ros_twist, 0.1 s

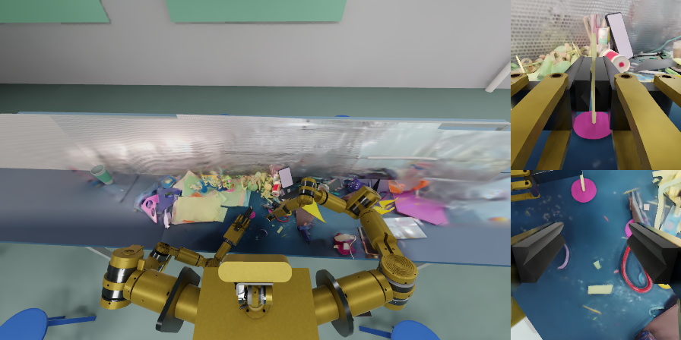R 437 -73 140, 30 35 -88, 77 -64 1, 62. L 487 48 77, 87 -49 -2, -49 -87 0, 3. Camera -126 -10 1211, 64 2 -77, 1 -100 -2

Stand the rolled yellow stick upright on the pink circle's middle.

right_twist: {linear: {x: 0.000, y: 0.000, z: 0.000}, angular: {x: 0.00, y: 0.00, z: 0.00}}
right_gripper: {position: 0.063}
left_twist: {linear: {x: -0.001, y: 0.000, z: -0.008}, angular: {x: 0.00, y: 0.00, z: 0.00}}
left_gripper: {position: 0.040}
